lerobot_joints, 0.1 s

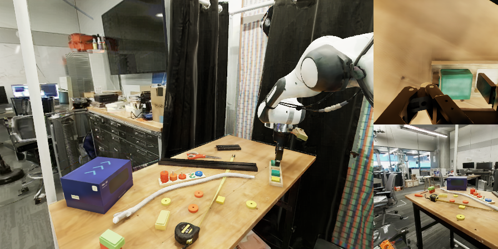R joints -20 28 -28 -106 20 128 -81, 447 -445 30, 1 4 -100, -39 92 4, 50. Camera 125 469 470, 71 -66 -25, -68 -73 -3
{"j1.pos": -20.2, "j2.pos": 27.6, "j3.pos": -28.0, "j4.pos": -106.3, "j5.pos": 19.8, "j6.pos": 128.1, "j7.pos": -81.2, "grip.pos": 61}

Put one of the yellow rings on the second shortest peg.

{"j1.pos": -20.2, "j2.pos": 27.0, "j3.pos": -28.2, "j4.pos": -105.6, "j5.pos": 19.3, "j6.pos": 126.7, "j7.pos": -80.9, "grip.pos": 61}
